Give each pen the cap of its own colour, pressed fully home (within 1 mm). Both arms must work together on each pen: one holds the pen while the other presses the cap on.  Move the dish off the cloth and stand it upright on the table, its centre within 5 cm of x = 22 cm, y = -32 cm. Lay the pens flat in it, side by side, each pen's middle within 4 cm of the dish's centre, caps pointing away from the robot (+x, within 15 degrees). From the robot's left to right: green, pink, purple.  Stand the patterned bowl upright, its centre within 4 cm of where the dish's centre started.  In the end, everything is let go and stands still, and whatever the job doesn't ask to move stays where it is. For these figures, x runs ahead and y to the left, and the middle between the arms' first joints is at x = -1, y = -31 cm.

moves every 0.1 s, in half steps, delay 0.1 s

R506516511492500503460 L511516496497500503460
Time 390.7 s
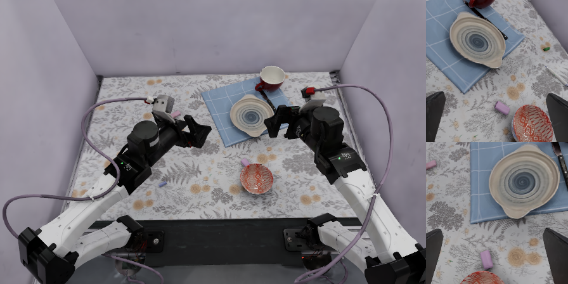C559 R549664375465529589592527527093 L485662366557515581577455454093

R509532524485500509460 L521530492491498505460
R517554540475500513460 L536552487484498511460
R524564550468500519466 L543570486481496514471
R518556545472498520470 L534566491481494514475
R516550544473496523483 L533564490482492512487
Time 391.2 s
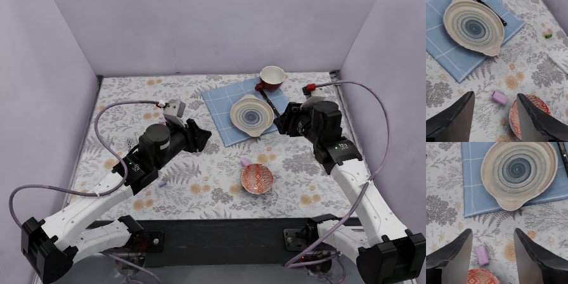C559 R553674381465540585592534521029 L491669363557523579578457455033

R514534543476496525500 L534562491482490512500
R512524542481496524500 L533554490483490510500
R515526550479498524500 L535558489482490512500
R517528551478496525500 L534554491483490510500
R515520550482498523500 L534542493486490507500
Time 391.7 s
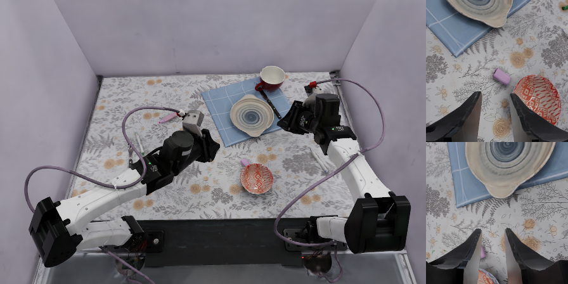C559 R557689389460554574587548512021 L498683360553538576583460462026

R519530552479498524500 L540540493484490506500
R518534549476498525500 L544534493484490506500
R518528545477498523500 L542522494488492503500
R521536546473498523500 L544528493488492503500
R520542544470498524500 L543532492487490505500
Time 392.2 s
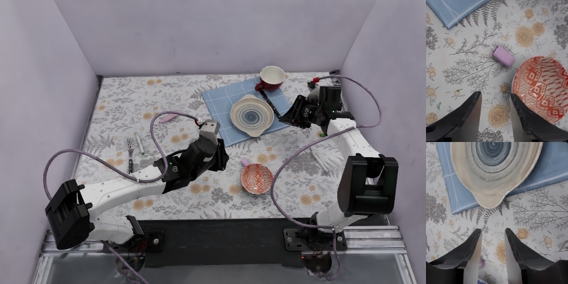C559 R562700399454561565581559502021 L505696356547551571588464468026

R517534540473498521500 L544526495487490505500
R518546538471498522500 L546534494486492507500
R515548537468498523500 L544538495486490507500
R511540535473498523500 L538534497487490505500
R505544533471498522500 L534534497489492504500
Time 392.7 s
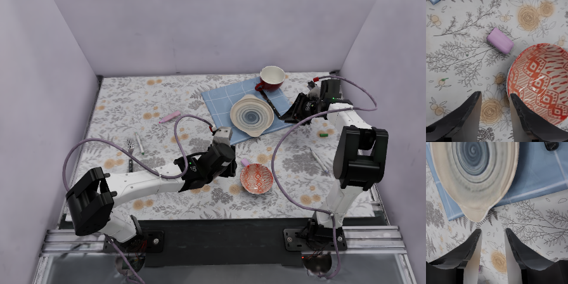C559 R566711408447566553574566491021 L512707353542562567591468473026

R499538523472498520500 L527524498490492502500
R493530525474500519500 L524516500493492501500
R494526519477500518500 L525510502495494502500
R494516508482502516500 L521502502
R491508505485502515500 L518498503
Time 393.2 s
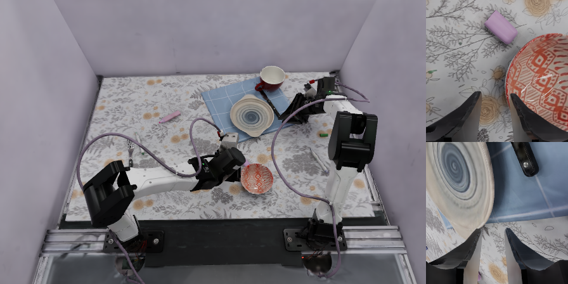C559 R566722414441569543569570482021 L516716352537569562593471477026

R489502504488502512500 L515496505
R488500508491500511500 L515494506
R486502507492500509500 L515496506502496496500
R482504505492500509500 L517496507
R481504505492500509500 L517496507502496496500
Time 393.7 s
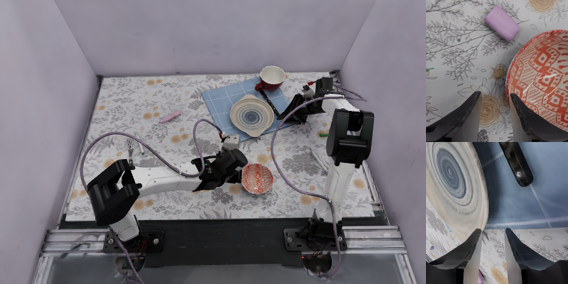C559 R565725416440569540567571478021 L516718351536570561593472478026

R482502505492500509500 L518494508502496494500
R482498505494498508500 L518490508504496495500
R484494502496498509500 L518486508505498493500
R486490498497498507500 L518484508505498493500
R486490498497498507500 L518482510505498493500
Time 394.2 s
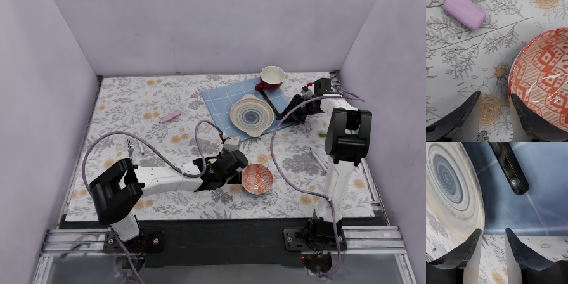C559 R565727417439569539565571475021 L516720351535571561594472479026

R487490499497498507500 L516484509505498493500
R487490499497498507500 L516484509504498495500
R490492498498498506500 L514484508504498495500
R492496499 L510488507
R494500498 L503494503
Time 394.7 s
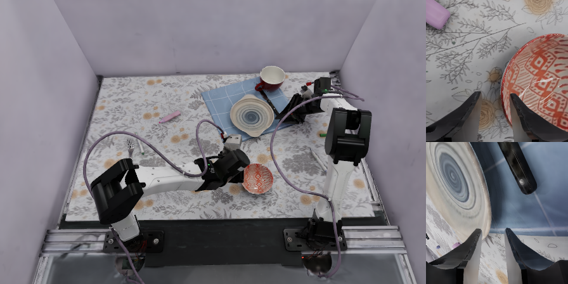C559 R564726417437568539564573475021 L518718352536569562593471479026

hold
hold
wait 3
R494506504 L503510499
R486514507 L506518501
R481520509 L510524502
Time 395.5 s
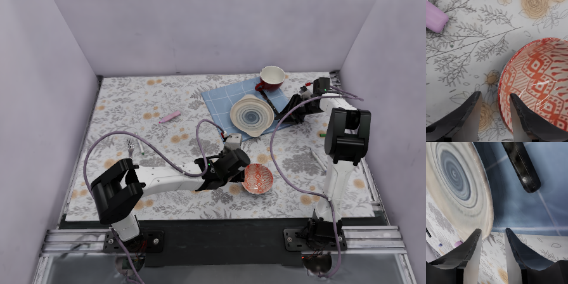C559 R563726416437568537563573475021 L518718352536569563593470479026

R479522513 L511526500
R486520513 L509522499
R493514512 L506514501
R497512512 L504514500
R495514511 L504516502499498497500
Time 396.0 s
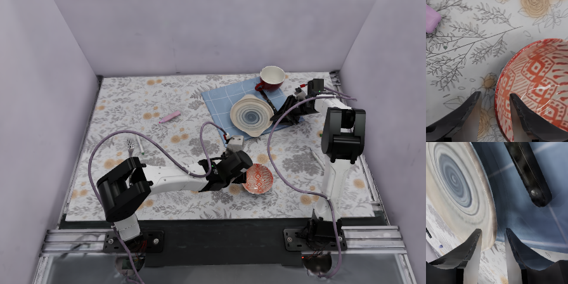C559 R559729417435567536563574475021 L520721353536569563593470479026

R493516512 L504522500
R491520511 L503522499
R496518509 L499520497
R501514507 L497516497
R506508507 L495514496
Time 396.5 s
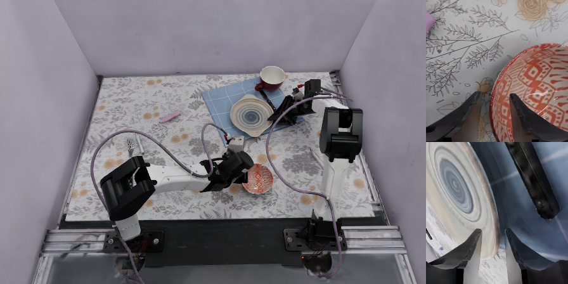C559 R556730418435567536562574475021 L522722353537568563593468480026

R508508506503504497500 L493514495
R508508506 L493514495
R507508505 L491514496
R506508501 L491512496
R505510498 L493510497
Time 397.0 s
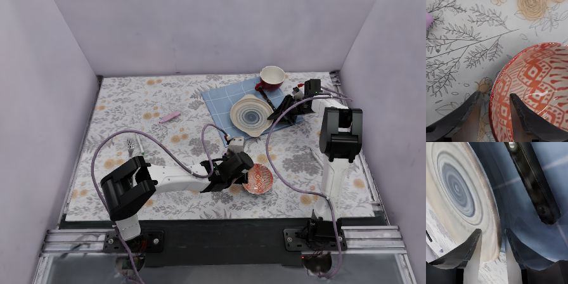C559 R557730419435566538562575476021 L522723353537568563593468480026

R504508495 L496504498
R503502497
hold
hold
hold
